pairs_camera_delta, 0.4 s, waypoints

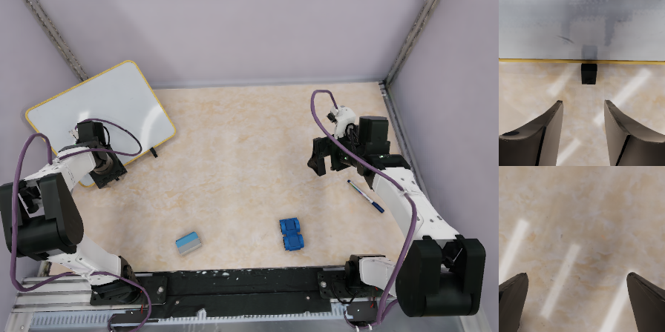R 216 -27 850, -41 -25 87, 89 -31 33, 95. L -430 40 940, -28 16 95, 78 -54 32, 38. Camera 874, -2 -50 -87

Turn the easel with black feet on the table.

L: position x=-9 y=-5 z=+30 rotation rx=+2.6 ry=+0.5 rz=+1.8 grip=-8
